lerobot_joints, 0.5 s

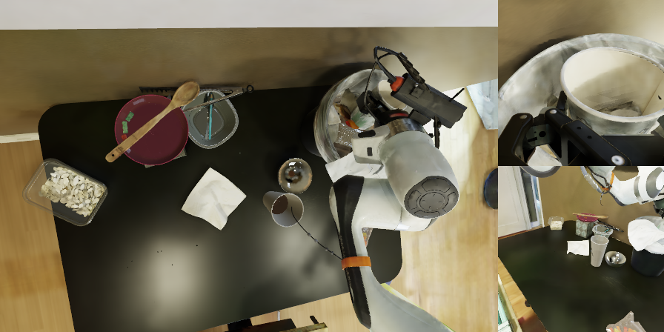R joints -27 56 11 -60 -37 153 -150, 865 -341 290, 55 -38 -74, -49 -87 9, 81. Camera 760 121 840, -6 -20 -98, -5 -98 21
{"j1.pos": -27.3, "j2.pos": 56.3, "j3.pos": 10.9, "j4.pos": -59.5, "j5.pos": -36.9, "j6.pos": 153.4, "j7.pos": -150.2, "grip.pos": 92}

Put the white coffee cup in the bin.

{"j1.pos": -27.4, "j2.pos": 57.4, "j3.pos": 11.8, "j4.pos": -59.3, "j5.pos": -38.0, "j6.pos": 152.6, "j7.pos": -148.9, "grip.pos": 92}
